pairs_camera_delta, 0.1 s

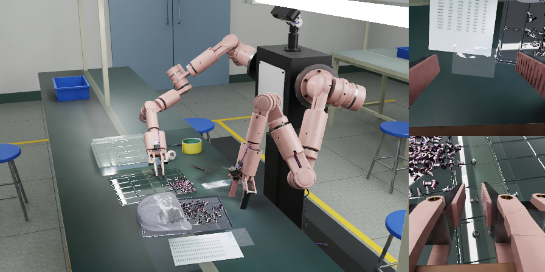R -182 153 1952, 18 86 -48, -97 8 -21, 19. L 102 211 1510, -23 94 24, -34 -30 89, 81. Camera 837, 0 -94 -34

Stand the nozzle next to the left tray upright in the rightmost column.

R: position x=-1 y=-12 z=-4 rotation rx=+0.0 ry=-0.5 rz=+0.2 grip=+1
